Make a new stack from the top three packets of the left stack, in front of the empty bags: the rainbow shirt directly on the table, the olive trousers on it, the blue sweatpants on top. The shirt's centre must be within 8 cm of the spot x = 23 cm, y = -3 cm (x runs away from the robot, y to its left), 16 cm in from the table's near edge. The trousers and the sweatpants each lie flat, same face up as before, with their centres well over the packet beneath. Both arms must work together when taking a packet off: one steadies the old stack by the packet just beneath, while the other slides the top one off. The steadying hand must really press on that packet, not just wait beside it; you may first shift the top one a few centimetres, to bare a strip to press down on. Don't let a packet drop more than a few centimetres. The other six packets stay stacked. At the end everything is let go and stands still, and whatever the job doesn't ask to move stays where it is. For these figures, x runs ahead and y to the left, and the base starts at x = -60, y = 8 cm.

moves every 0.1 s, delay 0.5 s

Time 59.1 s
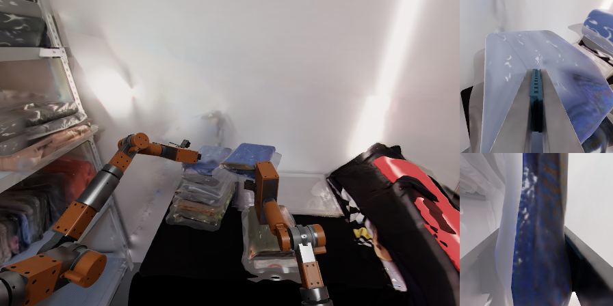C526 R524595412492501600500400501038e552642279 L470600449561545565577488437000e413598330 E500526

L500503499
L500504500
L500503500
L500503499
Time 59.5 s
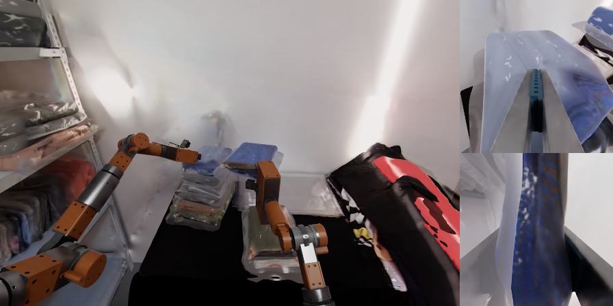C526 R525594411493501600499400501038e553642279 L470600449561545565577488437000e413598330 E500526

L500504499
L499504500
L500503500
L500503499
L500503499
L500503499
L500503499
L500503500
R503503499499500501490e502501499 L500504500
R513512496496500502490e510506497 L500504499
R524522492494499503490e521512494 L500503499
R533530486492497504490e531517490 L499503500
R536534479491495504490e538519486 L500503499
R534533472490494504490e543519483 L500503499
R529531466490492503490e545518481 L500503499
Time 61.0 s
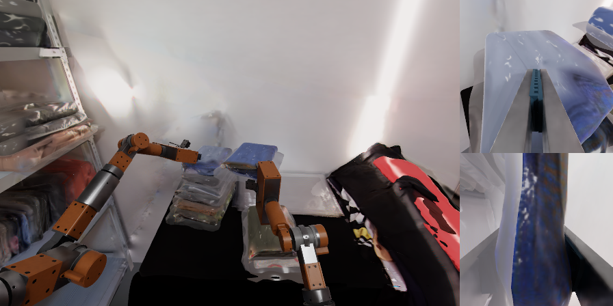C526 R526596410492503600502400503038e556644278 L470600449561545565577488437000e413598330 E500526

R523526461492490501490e545516479 L500503500
R517522460493490499490e542513479 L500504500
R511516462494490499490e537509482 L500503499
R506512469496491499490e528506485 L499503499
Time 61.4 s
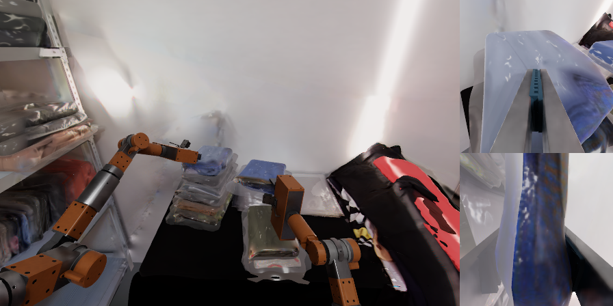C526 R540610401484516597508402517038e569650273 L470600449561545565577488437000e413598330 E500526

R504507481498495498490e517503490 L500503499
R502503492e507501496 L500503500
L500504500
L500503499
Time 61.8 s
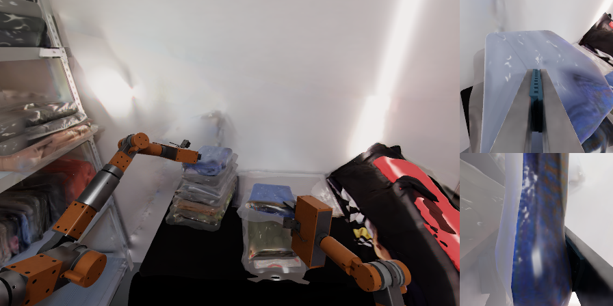C526 R546618387471525592506404528038e584655267 L470600449561545565577488437000e413598330 E500526

L500503499
L500503499
L500503499
L500503500
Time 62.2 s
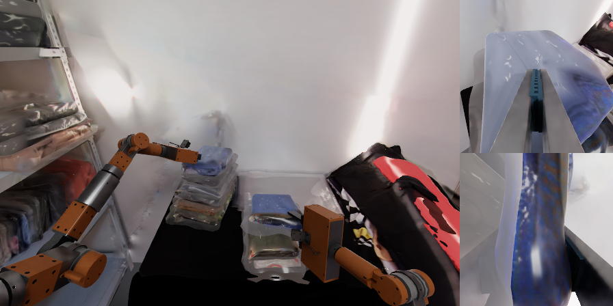C526 R548620380466528590502405531038e591657263 L470600449561545565577488437000e413598330 E500526

L500503500
L500503499
L499503499
L500504499
L500503500
L500503500
L500503499
R500505500 L500497499
R500510500 L499492499
R500512500 L499490498499500500514
R500512500 L499489497500500500506
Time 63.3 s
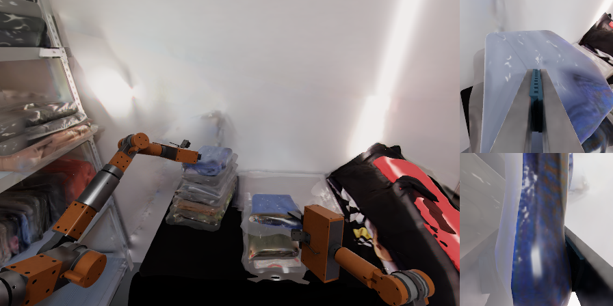C526 R548620380466528590502405531038e591657263 L470600449561545565577488437000e413598330 E500526

R500512500 L497489495500500500505
R500512500 L496490493
R500507500500500500540 L495491492500500500511
R500503500499500500540 L494492492500500500508
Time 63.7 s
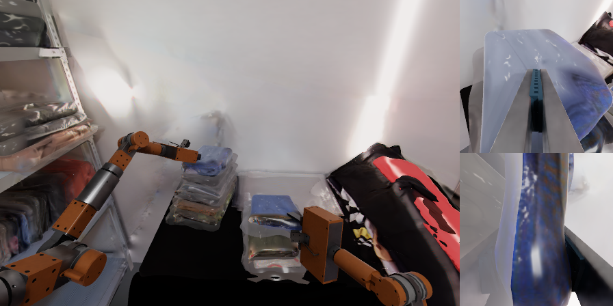C526 R547622380465528590503405531038e591657261 L471600448561547564577487437002e413598330 E500526

R500500500499500500540 L494492492500500500512
R500500500500500501530 L494492491500500500508
R500500500501500500518 L495492491500500500511
R500501500500500500505 L495491492500500500508
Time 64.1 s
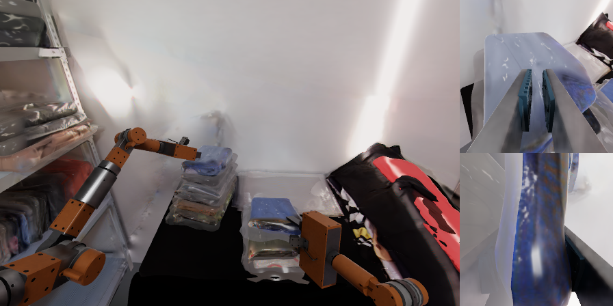C526 R547626380465527590502405530041e592658258 L470596445561547564577486437012e413598330 E500526

R502500494 L495491492500500500512
R504500489 L494492491501499500508
R505500487 L494492491501499500511
R505500487 L495492491500500500508
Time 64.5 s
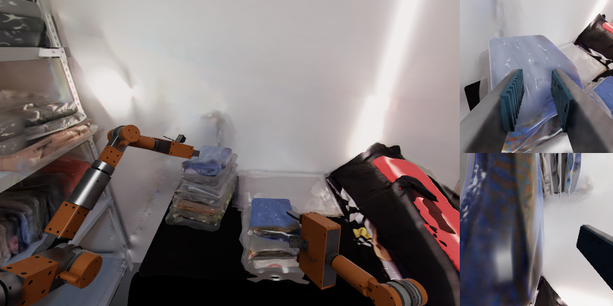C526 R547627380465528589502405530085e592658258 L468592442561548563576487437028e411599329 E500526

R505500487 L495492492500500500511
R505501487 L494492492500500500508
R505501487 L495492491500500500511
R505500487 L495491491500500500508
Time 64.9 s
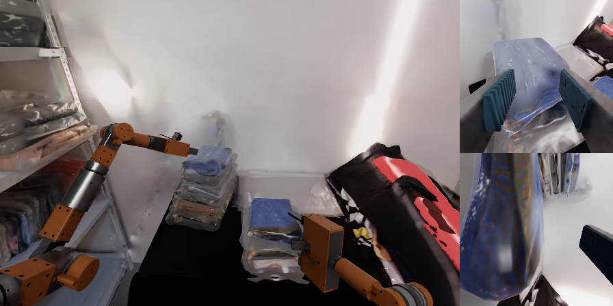C526 R548626377465528589502405531087e593658256 L465589438560547564577487437043e409600329 E500526

R505499488 L494492491500500500512
R504498489 L494492492500500500508
R503496492 L495492492500500500511
R503494493 L495491491500500500508
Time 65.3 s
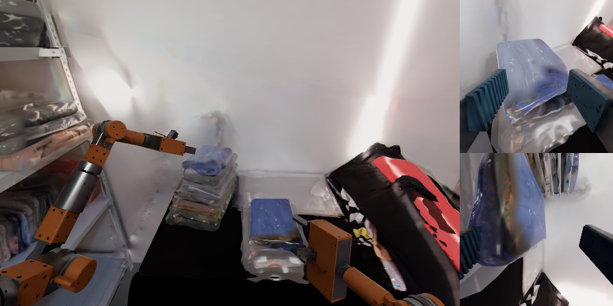C526 R550626371465528589502405530087e596659250 L463585434560548564577487437061e407601328 E500526

R502491495 L495491491500500500511
R502489496 L494491492500500499508
R501489496 L497495495
R501490497 L499499499
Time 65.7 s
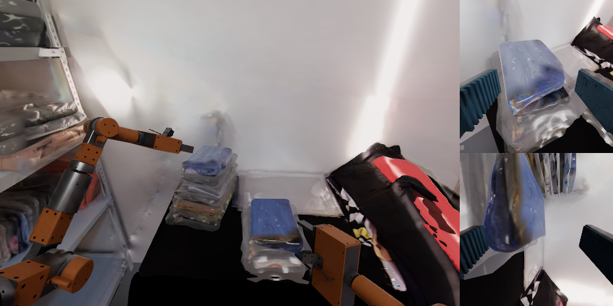C526 R552626367465528590502405530087e597659247 L460582431560548564577488438074e406602328 E500526

R501493498
R501493498
R501494498
R501494498
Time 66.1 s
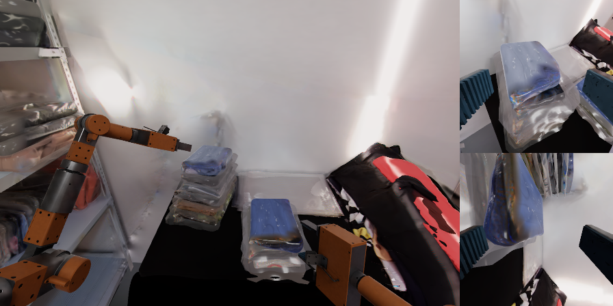C526 R553622364465528589502405531087e597659248 L458579427560547564577487438088e404602328 E500526

R500495498
R500495499
R500495499
R501496499
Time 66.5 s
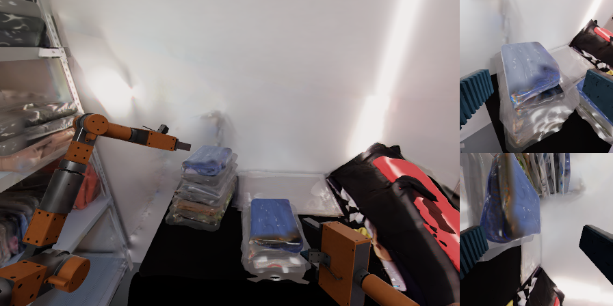C526 R553620363465528589502405531087e597659250 L458579427560547564577487438088e404602328 E500526

R501496499
R500496499
R500496499
R500496499
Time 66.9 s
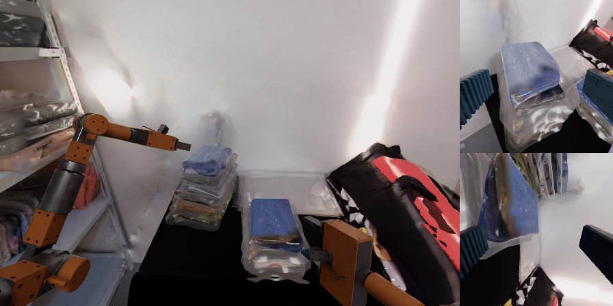C526 R554617363465528589502405531087e597659252 L458579427560547564577487438088e404602328 E500526

R501497499
R501496499
R500496498
R500496499
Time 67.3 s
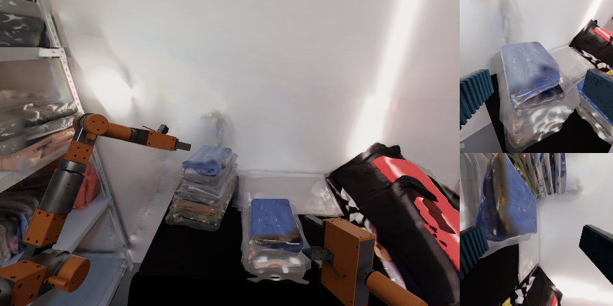C526 R554616362465528589502405531087e597658253 L458579427560547564577487438088e404602328 E500526

R500496499
R500498499
hold
hold
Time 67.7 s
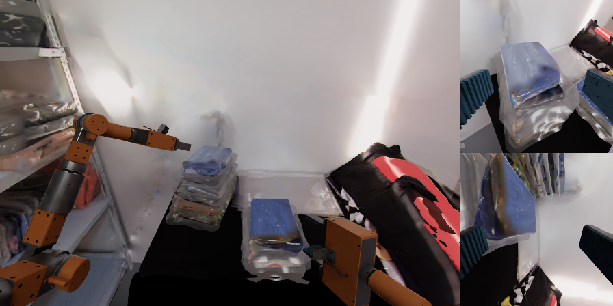C526 R554615362465528589502405531087e597658254 L458579427560547564577487438088e404602328 E500526

hold
hold
hold
hold
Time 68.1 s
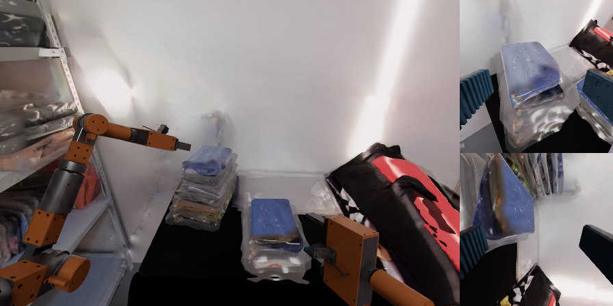C526 R554613361465528589502405531087e596658255 L458579427560547564577487438088e404602328 E500526

hold
hold
hold
hold
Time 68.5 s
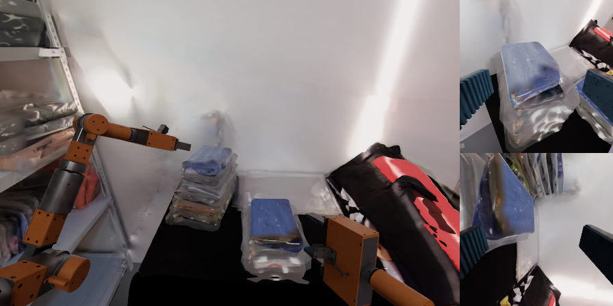C526 R554613361465528590502405531087e596658255 L458579427560547564577487438088e404602328 E500526

hold
hold
hold
hold
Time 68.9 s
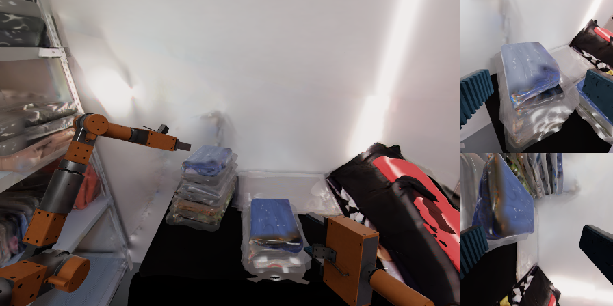C526 R554613361465528590502405531087e596658255 L458579427560547564577487438088e404602328 E500526

done
